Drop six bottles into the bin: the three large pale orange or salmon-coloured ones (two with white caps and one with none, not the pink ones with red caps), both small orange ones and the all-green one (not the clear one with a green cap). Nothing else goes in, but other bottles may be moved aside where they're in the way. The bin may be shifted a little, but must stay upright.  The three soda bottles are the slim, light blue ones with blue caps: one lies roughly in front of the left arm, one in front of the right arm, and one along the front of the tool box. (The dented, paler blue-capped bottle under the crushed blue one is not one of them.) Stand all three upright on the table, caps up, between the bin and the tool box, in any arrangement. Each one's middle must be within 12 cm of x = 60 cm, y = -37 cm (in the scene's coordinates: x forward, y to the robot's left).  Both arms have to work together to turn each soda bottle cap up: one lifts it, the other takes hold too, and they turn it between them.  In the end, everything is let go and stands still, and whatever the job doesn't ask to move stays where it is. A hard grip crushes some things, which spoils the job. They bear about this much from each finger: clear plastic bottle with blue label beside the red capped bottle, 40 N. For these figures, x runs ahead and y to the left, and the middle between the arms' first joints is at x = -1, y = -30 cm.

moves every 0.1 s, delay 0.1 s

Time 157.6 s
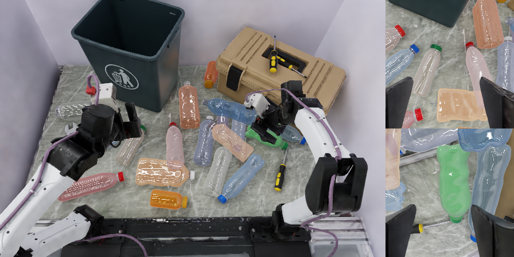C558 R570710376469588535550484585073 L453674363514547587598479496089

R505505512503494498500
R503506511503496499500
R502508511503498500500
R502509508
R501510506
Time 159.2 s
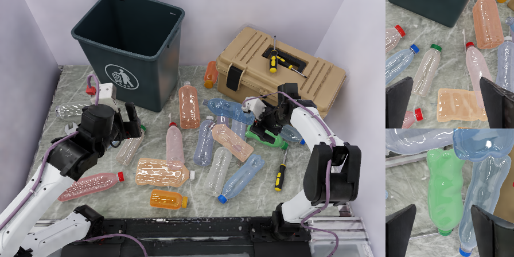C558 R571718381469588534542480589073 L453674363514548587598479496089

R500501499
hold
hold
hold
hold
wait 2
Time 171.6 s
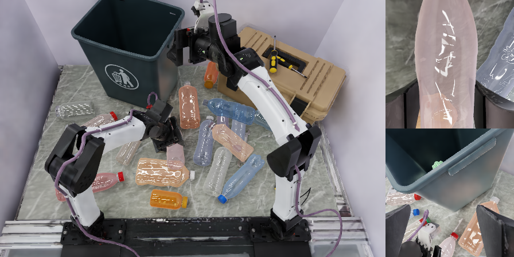C558 R494650411437535569578525558087 L490730370536588531588457522059

R537526468487493479500 L496475496
R538525467487493480500 L490464496502496503490
R538526468487493480500 L485454498505492505490
R538530468486493480500 L481454507509487509490
R538531468486492479500 L479460514510483513490
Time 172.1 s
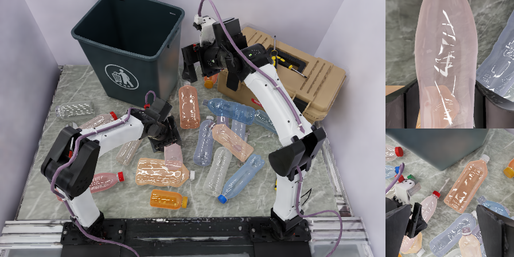C558 R505661401445561557579515560087 L487725368531590532589461524059

R538530469485492479500 L476473521510480516490
R538531471485493479500 L472482523509478519490
R538535473484493479500 L470492527508478520490
R538543475482494477500 L470499530508478522490
R538548476481494476500 L473513531507480522490
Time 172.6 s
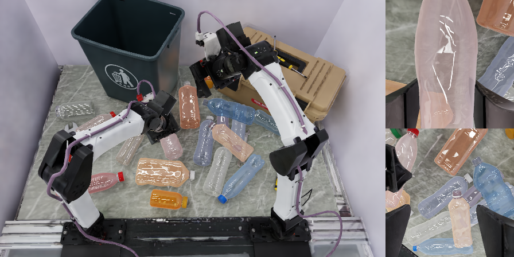C558 R515668390455578543576508564087 L482717375510588546588471537059

R538551478480494476500 L475521529507482522490
R537553479480494476500 L481526523506487517490
R538556478479494476500 L485526518506491513490
R536559479478494476500 L491519514506495507490
R533560481479494477500 L495515511506497504490
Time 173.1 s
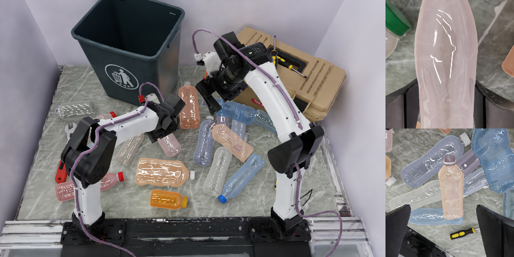C558 R527681382474594524572502570087 L475729384482585549586489551059

R528558485482495481500 L496512506504498503490
R523554488485497485500 L496510504503498502490
R518546491489498488500 L496507503502498502490
R513533497493499492500 L496503502502498502490
R509529500495499495500 L496501502502498502490
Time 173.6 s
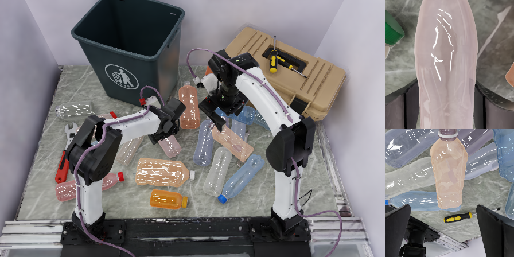C558 R533697376490599507568501573087 L475734386481584551585488551059

R507527500496500496500 L495500501501498503490
R506528499495500496500 L494500501501498503490
R507526498495500497500 L494500500501498503490
R506523499496500497500 L494500500501499503490
R507523498496500497500 L495500500500499503490
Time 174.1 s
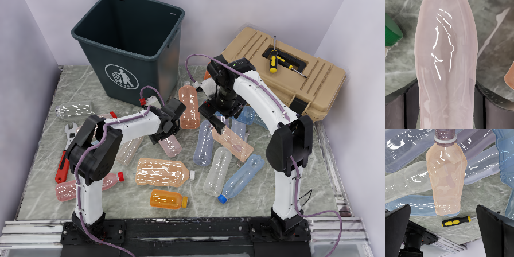C558 R534702377492599507568501574087 L475734386480583552585488551059

R507522497496500497500 L496500499
R507521497496500497500 L497500499
R507519496496501497500 L498500499
R507516496496501497500
R508514496496501497500
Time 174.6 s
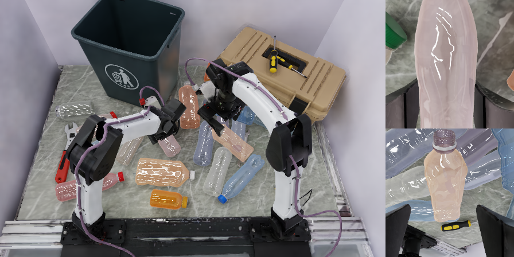C558 R533706378492599507567501574087 L474734387478582553585489552059

R508512495496501497500 L500499500500500500522
R508512494495501497500 L501499500500500500522
R509512494495501497500 L501499501501500499521
R509512493495501497500 L501499501
R508510494495501497500
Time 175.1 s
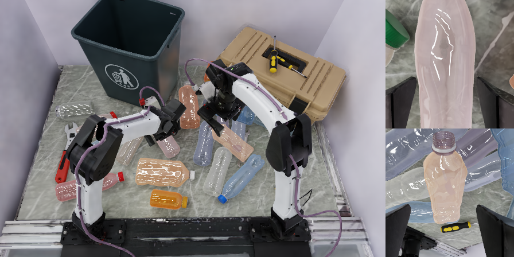C558 R534707378492599507567501574087 L474735386478582552585490552080

R506507497497500498500
R503504499
R502504498 L501499501
R501503498
R501503499
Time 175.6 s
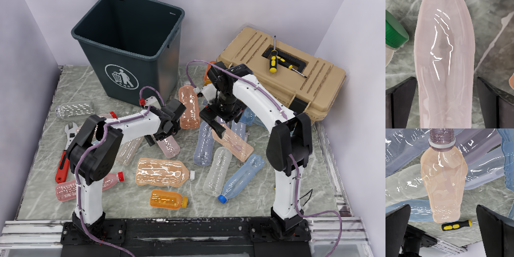C558 R535709377493600505568501573087 L474735386478582552585490552080

R500501499
hold
hold
hold
hold
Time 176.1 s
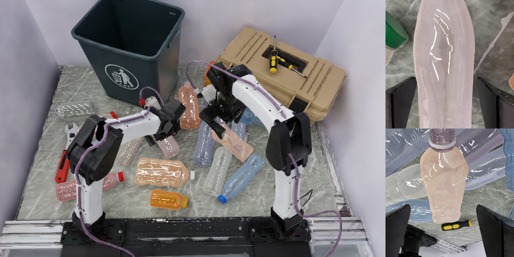C558 R535710376494600503568502574087 L474735386478582552585490552080

L501498500
hold
L501498500
L501498500
R499502501
R499506501
R499515501
R498524502500499499500
R497532503
R495535506
R494534507503499501500
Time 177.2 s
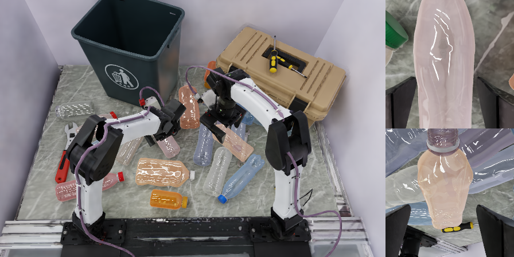C558 R536715375496600501568502574087 L474735386478582552585489552080

R493529508504499502500
R492521509504499502500
R492516508504499502500
R493510507503499502500
R494507504
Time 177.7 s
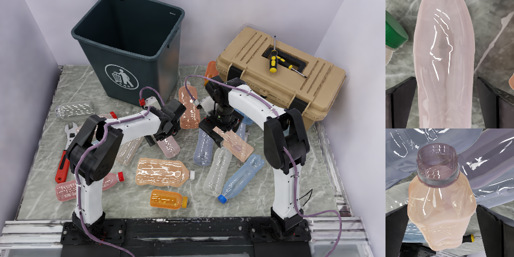C558 R536725376496600501568502574087 L474735386478582552585489552080

R495505503
R495504502
R496504501501500501460
R496504501501500501460
R496504500501500501460
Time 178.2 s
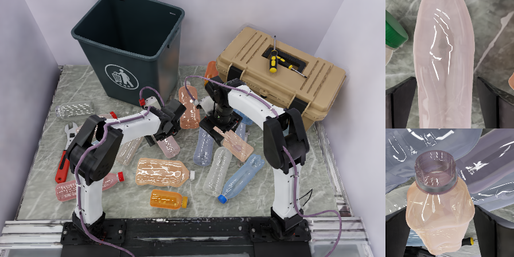C558 R536725377495600503567501574068 L474735386478582553585489552080

R497502500501499501460
R498498501501500500460
R498494501501500500460
R499486502
R499477502
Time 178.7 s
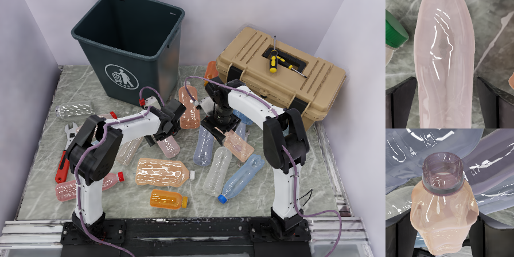C558 R536726376495600503567501574059 L474735386478582552585489552080

R498464502502501502490
R496452503503501503490
R495445503505502505490
R494439502507503507490
R493437501508505509490
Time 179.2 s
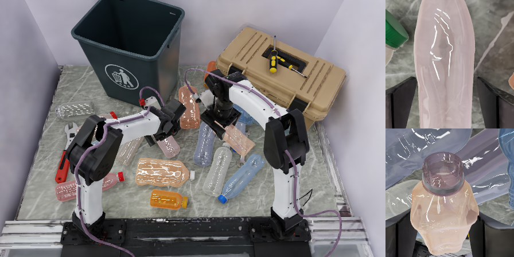C558 R534718379494600505567500574059 L474735386478582552585489552080

R491433501510506511490
R487429502513507514490
R485429502514508516490
R484430502514508518490
R483431504515508519490
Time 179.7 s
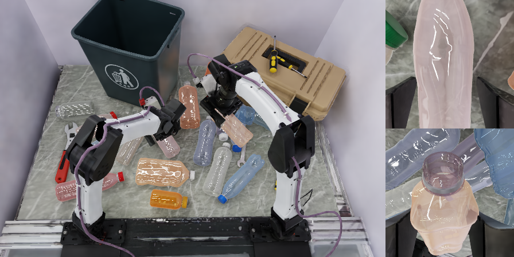C558 R531702382485597517571499570059 L474734386478582553585489552080

R483432505516508520490
R482432505517508520490
R480430508518508522490
R478428511520508523490
R477427512521508524490
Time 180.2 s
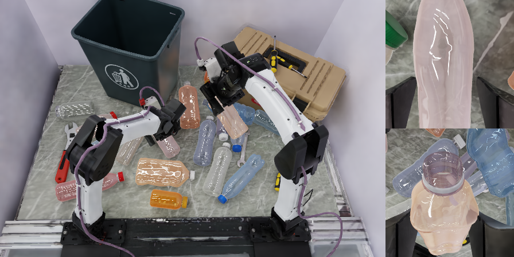C558 R526686385472590532577501564059 L474734386478582553585489552080

R477426512522508525490
R477423513522508526490
R476421513523507527490
R476420513524507527490
R475419513524506527490
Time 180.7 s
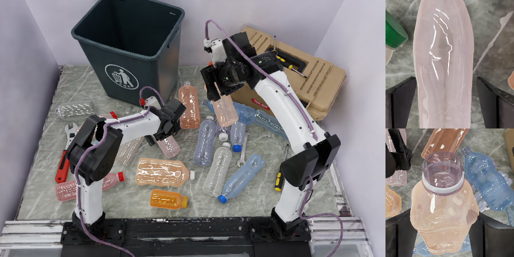C558 R521671390460576551582505557059 L474734386478582553585489552080

R475418512524505528490
R476420511524505528490
R477421511524505529490
R478422510523505529490
R479421510523504529490
